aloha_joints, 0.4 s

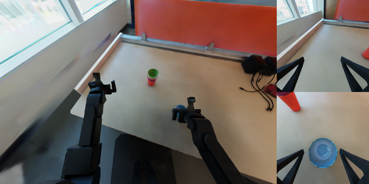R joints 24 17 13 -119 -10 -22 53, 380 -231 94, 62 -3 -78, -5 -100 0, 99. L joints -5 -5 2 105 4 0 -33, 552 236 170, 92 2 -38, 2 -100 -1, 99. Torso joints 32. Base. Camera 217 23 612, 50 1 -86, -1 -100 -2
[-0.081, -0.083, 0.031, 1.836, 0.075, 0.005, -0.580, 0.99, 0.417, 0.304, 0.220, -2.074, -0.171, -0.381, 0.922, 0.99, 0.032, 0.000, 0.000, 0.000]

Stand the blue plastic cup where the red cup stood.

[-0.081, -0.083, 0.031, 1.836, 0.075, 0.005, -0.580, 0.99, 0.417, 0.304, 0.219, -2.015, -0.191, -0.370, 0.872, 1.00, 0.032, 0.000, 0.000, 0.000]
